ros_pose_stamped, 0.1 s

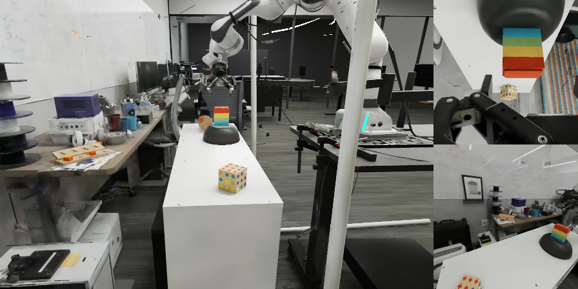R 600 -101 190, -3 65 -76, -100 -4 0, 88. Camera 641 1076 321, -2 -95 -30, -100 2 1
pose: {position: {x: 0.5995, y: -0.1013, z: 0.1904}, orientation: {x: -0.677, y: 0.648, z: 0.252, w: 0.241}}
gripper: {position: 0.0884}

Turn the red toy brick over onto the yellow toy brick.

finished: true
